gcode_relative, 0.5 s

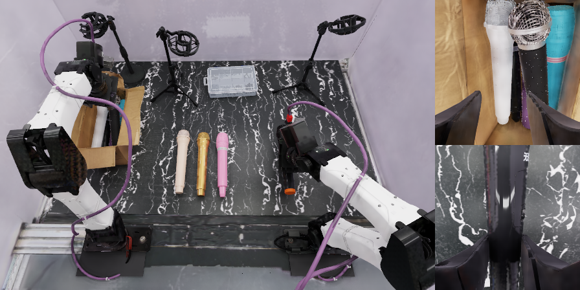R 224 -226 77, 52 -1 -85, 0 -100 1, 33. L 398 391 165, 44 32 -84, 5 -94 -33, 51. Camera -131 -17 834, 49 2 -87, 1 -100 -2

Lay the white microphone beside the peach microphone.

T1 G91 G1 X1.4 Y1.1 Z-22.2 A0.1 B-0.3 C0.0 S0.0
T2 G91 G1 X-9.0 Y11.0 Z-27.3 A0.0 B-0.1 C0.0 S38.5
